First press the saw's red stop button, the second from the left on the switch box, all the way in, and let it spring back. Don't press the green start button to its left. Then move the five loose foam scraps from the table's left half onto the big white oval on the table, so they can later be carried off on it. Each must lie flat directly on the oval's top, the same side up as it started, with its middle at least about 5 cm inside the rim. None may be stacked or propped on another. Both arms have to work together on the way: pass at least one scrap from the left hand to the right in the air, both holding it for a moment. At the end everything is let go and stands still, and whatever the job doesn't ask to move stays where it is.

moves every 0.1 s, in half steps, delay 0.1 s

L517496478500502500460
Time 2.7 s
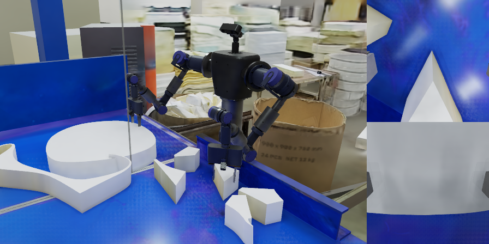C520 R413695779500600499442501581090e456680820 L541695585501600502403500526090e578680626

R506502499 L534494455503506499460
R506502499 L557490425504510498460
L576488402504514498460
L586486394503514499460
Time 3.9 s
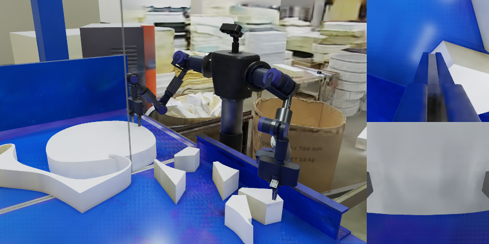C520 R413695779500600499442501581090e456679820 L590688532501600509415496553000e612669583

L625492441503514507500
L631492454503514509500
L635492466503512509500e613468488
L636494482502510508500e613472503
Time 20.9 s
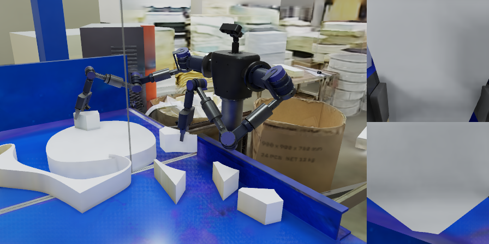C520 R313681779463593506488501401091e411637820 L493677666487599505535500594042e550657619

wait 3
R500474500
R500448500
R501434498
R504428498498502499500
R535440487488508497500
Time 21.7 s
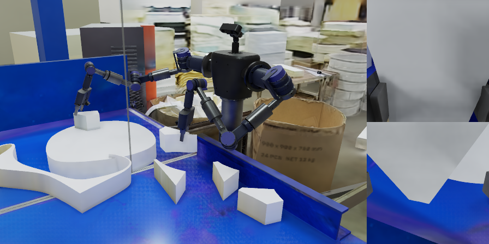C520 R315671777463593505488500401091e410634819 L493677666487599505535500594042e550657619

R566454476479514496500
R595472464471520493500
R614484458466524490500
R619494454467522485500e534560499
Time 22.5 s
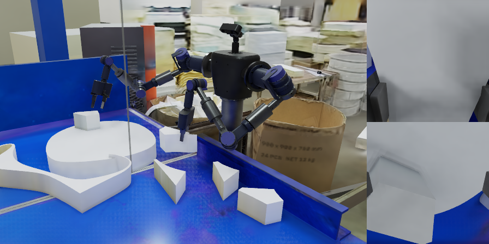C520 R355660760475594475455466417091e419649819 L493677666487599505535500594042e550657619

R613506433478516479500
R610504427481512478500
R610502424482512476500
R608502423485510478500
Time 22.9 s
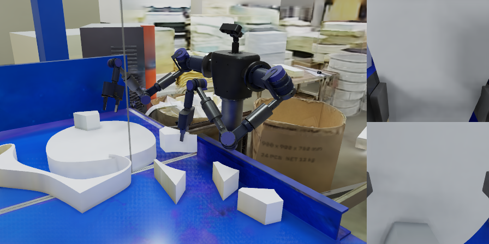C520 R379660745486592463439462430091e428658808 L493677666487599505535500594042e550657619

R606502422488508478500
R607500417489506476500
R607498417491506477500
R606496419494506480500
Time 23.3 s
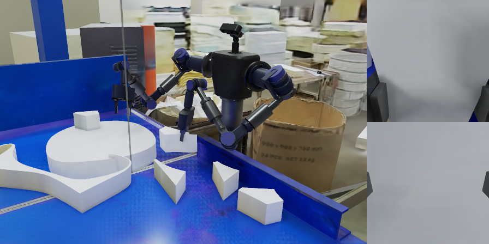C520 R402661728499589455429468438091e439663794 L493677666487599505535500594042e550657619

R609494418496502481500
R611490418497500479500
R609490421499500480500
R610490419502498482500e548492441
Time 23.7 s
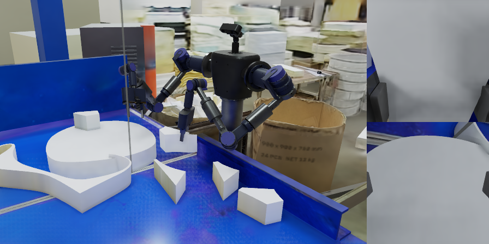C520 R425659711511587452422478441091e451663779 L493677666487599505535500594042e550657619

R610490419504498483500e547486443
R605488423505496484500
R609486421508492484500
R595486428509492487500
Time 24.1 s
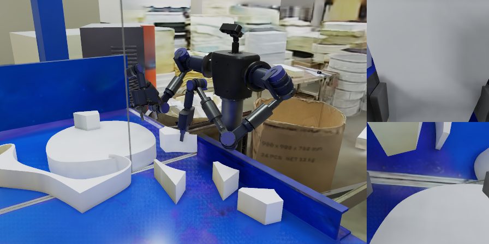C520 R448657694524587456421491439091e462660766 L493677666487599505535500594042e550657619

R585488436508490488500
R561492454505492492500
R540494471503496495500
R520496484e495494497
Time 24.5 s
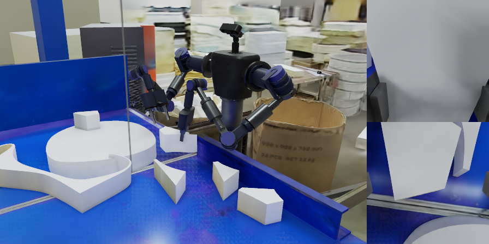C520 R465655682533586462425500434091e470655756 L493677666487599505535500594042e550657619

R505498496e487500506
hold
hold
hold
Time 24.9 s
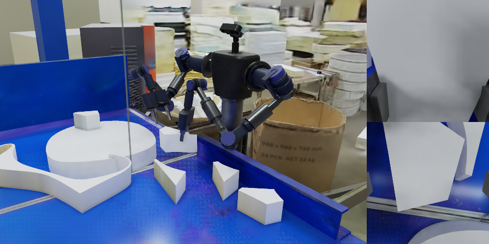C520 R467655681534586463425501434091e469654756 L493677666487599505535500594042e550657619

hold
R501520503500502500500
R503540507501506503500
R504566508501508503500
R504586508502506501500
R501578506e503544547
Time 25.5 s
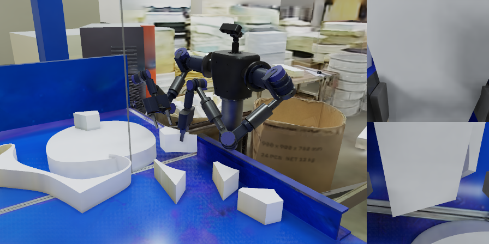C520 R467665681531587461422500437091e472660761 L493677666487599505535500594042e550657619

R501562503e494532542
R499544502
R501530503
R500514500500500500460
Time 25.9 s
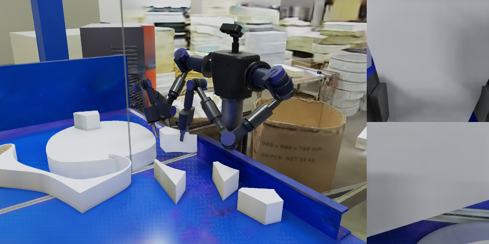C520 R467677682530587462422500438091e473667768 L493677666487599505535500594042e550657619

R500504500500500500460
R500500500500500500460
R500500500500500500460e487502508
R500502500500500500460e485502509
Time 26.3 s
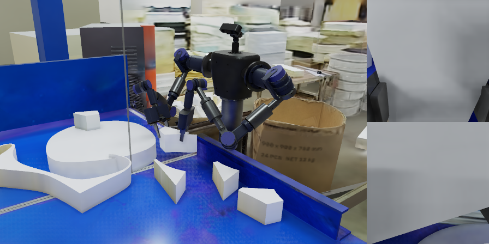C520 R467678682531587462422500437065e473668769 L493677666487599504534500594042e550657619

R499502502500500500460
hold
hold
hold
hold
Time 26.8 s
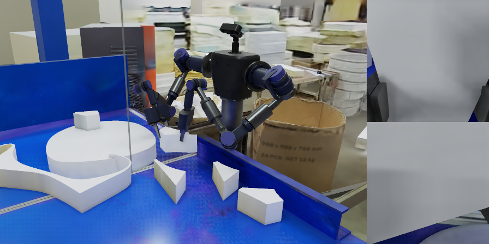C520 R468678682531587462422500438065e472668769 L493677666487599504535500594042e550657619

hold
hold
hold
L500500500500500500540
L500498500500500500540
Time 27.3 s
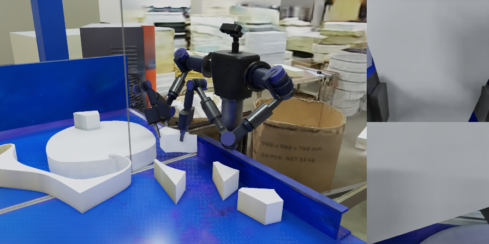C520 R468678682531587462422500437065e471668770 L493677666487599504535500594046e550657619

L500498500500500500540
L500500500500500500517
L500478500
L500456500
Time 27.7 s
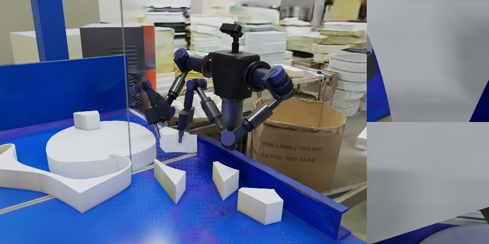C520 R468678682531587462422500437065e471668770 L493676666487599504535501594090e549656619

R500498500 L500424500
L500402500
R486496522e479506517 L504406491
R469492544500502500490e471510529 L510420478500502500500
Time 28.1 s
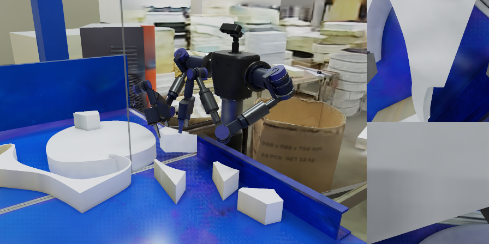C520 R467678682531587462422500437065e471668770 L494662666487599504535501594090e542649622

R441488576500508500490 L521452457501504496492
R424484598500510500490 L528480442502504494491e508484443
R411486602500512500490 L539514423503504492500e534506419
R408486600500516500490 L546536404502504489500
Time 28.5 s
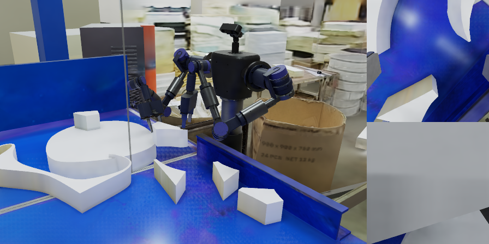C520 R454675699528587460418500442065e462671780 L499652656491599506538498593083e541644615

R403488597500522500490 L549552408502504489500
R396488592500524500490 L548558409502504489500
R392490587500530500490 L549562410500504488500e579526420
R389492582500534500490 L549562410500502488500e582520422
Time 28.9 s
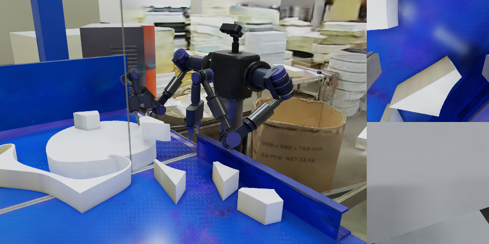C520 R435673717523587456411500454065e454672791 L508661638498600507541494591083e552650602

R383494576500540500490 L554558406499502487500
R383494569499544502490 L555556409499504487500
R380496560499548502490 L558550409497502486500
R376496550500552500490 L562544409498502484500
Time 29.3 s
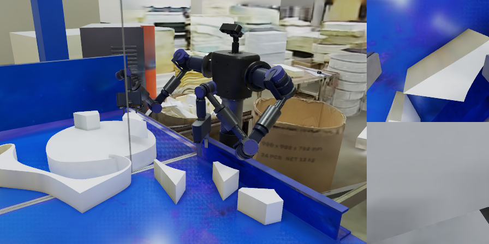C520 R408671735507586450401500486065e446671802 L520675617508599507544491589083e571654586

R374496535500554500490 L566538410495502485500
R374496525500558500490 L571534410492502483500
R374496513500560500490 L576530413492502483500
R372496502499562502490 L580528414489502483500
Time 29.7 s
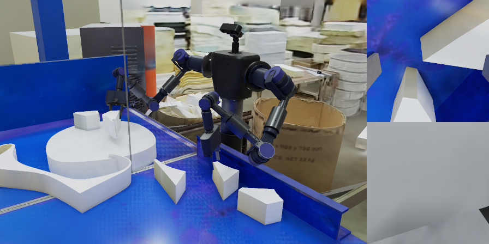C520 R384671742489587451403500523065e442669805 L532682600518598503545489589083e585654577

R374500491499562502490 L586528420485504486500
R376502485500562500490 L590528425484504487500
R382512483500558500490 L582524444483502489500
R389522480500556500490 L576520461481502492500
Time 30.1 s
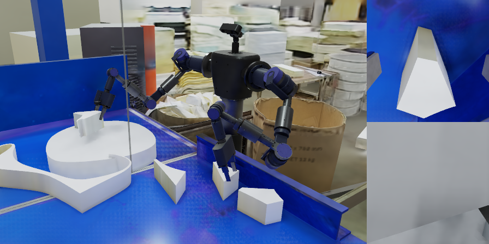C520 R355671742466587463426500567064e438663798 L550688582529596494545492589083e602652569

R424542484500538500490 L555514479486502496500
R457550489500520500490 L537510488491500496500
R480544494500510500490 L518504495
R497536498 L506500499
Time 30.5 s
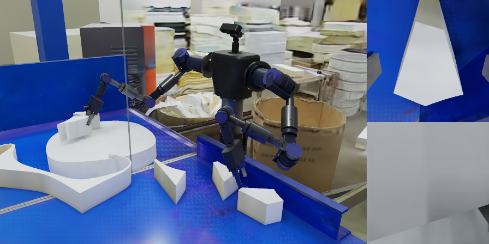C520 R337680739456586474450500586064e437659791 L563691577533593483546500589083e613651567

R500518500
R500504500
hold
hold
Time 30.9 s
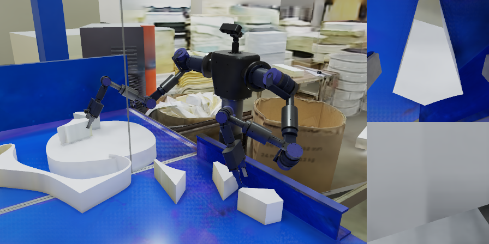C520 R337684739456586475450499587064e438660792 L563692577533593483546500589083e614651567

R500500500 L512512493
R500502500 L522522485
R500502500500500500527 L525544483
R500500500500500500527 L525564483
R500498500500500500518 L518560490
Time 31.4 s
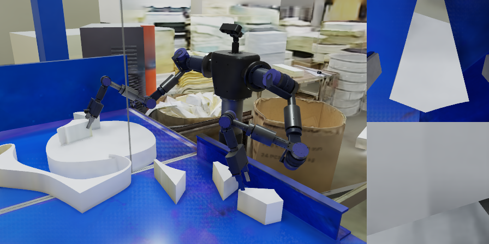C520 R337684739456586475450499587081e438660792 L567698574532593483546500589083e620651567

L507550497e520520518
L503536499e511522517
L501526503
L502512501
